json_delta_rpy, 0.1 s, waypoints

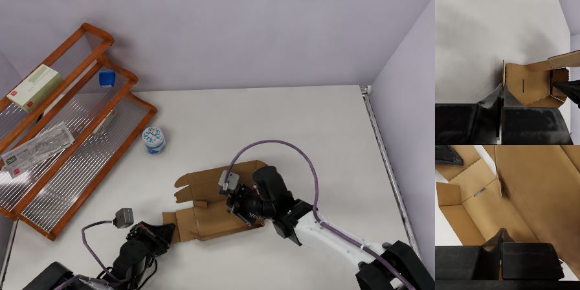R 307 -42 54, 28 73 -62, 92 -39 -4, 0. L 276 127 20, 86 -31 -40, 11 -67 74, 1. Camera 58 13 918, 46 -3 -89, -4 -100 1

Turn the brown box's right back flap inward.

{"right": {"position": {"x": 17.5, "y": 16.4, "z": 16.2}, "rotation": {"roll": 2.5, "pitch": -4.0, "yaw": 0.3}}, "left": {"position": {"x": 0.6, "y": 2.3, "z": -0.8}, "rotation": {"roll": 0.3, "pitch": 0.0, "yaw": 0.2}, "grip": 0.00}}
